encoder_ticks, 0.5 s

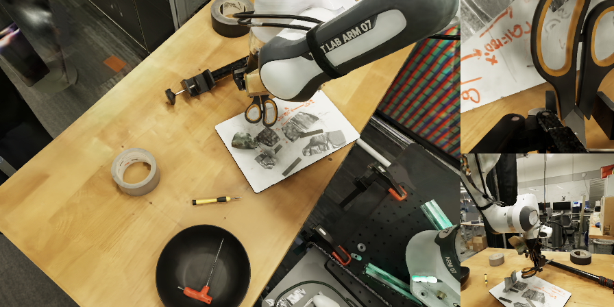R joints 16 10 -10 -136 -2 153 41, 535 51 66, 11 -5 -99, 53 84 2, 32. Camera 220 401 656, 35 -29 -89, -64 -77 0
2232,2167,1936,501,2020,3783,2510,32

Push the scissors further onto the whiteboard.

2298,2162,1893,507,2050,3703,3088,0
